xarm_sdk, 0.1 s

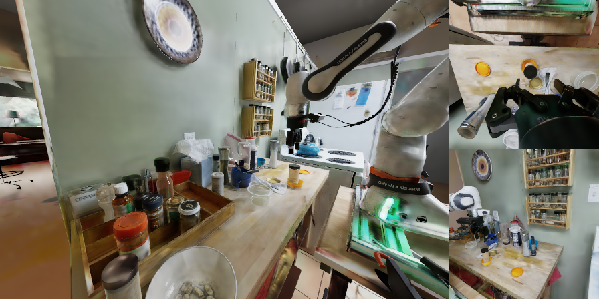R 319 27 175, -5 -5 -100, -2 100 -5, 88. Camera 109 742 316, 67 -72 -19, -73 -68 1
arm.set_servo_cartesian([318.9, 26.7, 175.3, -177.0, -3.0, -178.9])
arm.set_gripper_position(850)

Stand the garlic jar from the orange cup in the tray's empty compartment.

arm.set_servo_cartesian([316.3, 21.6, 155.7, -180.0, -4.9, -178.3])
